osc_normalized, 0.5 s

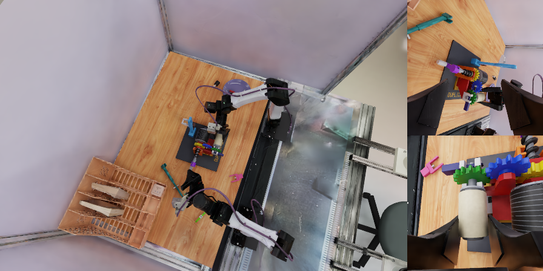R 259 -82 90, -15 84 -52, 97 3 -24, 42. L 322 191 222, 82 -34 -47, 27 -50 82, 84. Camera 214 303 1349, 10 -28 -95, -94 -34 0

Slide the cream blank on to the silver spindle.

[0.002, 0.011, 0.022, 0.015, -0.009, 0.011, 1.00, 0.000, 0.000, 0.000, 0.000, 0.000, 0.000, -0.99]
